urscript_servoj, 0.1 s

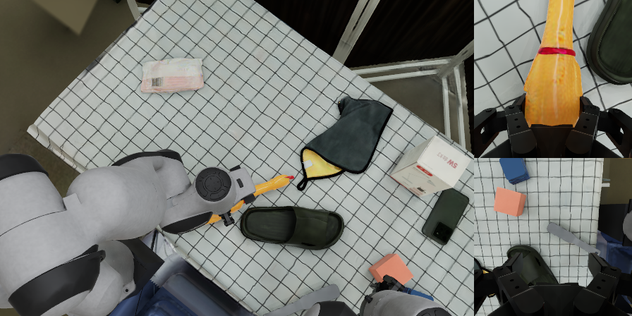R joints 1 -41 -1 -154 0 113 45, 324 -248 296, -1 2 -100, -100 0 1, 82. L joints 13 3 -33 -166 6 169 -46, 316 126 32, 0 -1 -100, -42 -91 1, 58. Camera 243 7 1237, 16 13 -98, 64 -77 0
servoj([0.0165, -0.7186, -0.0189, -2.6958, 0.0030, 1.9640, 0.7887]) # right
rq_move(10) # right
servoj([0.2321, 0.0527, -0.5707, -2.9027, 0.1083, 2.9430, -0.7949]) # left
rq_move(81) # left

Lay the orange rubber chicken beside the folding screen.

servoj([0.0344, -0.7041, -0.0363, -2.7100, 0.0074, 1.9742, 0.7220]) # right
rq_move(87) # right
servoj([0.1932, -0.1595, -0.6336, -2.9141, -0.2663, 2.7698, -0.5341]) # left
rq_move(201) # left
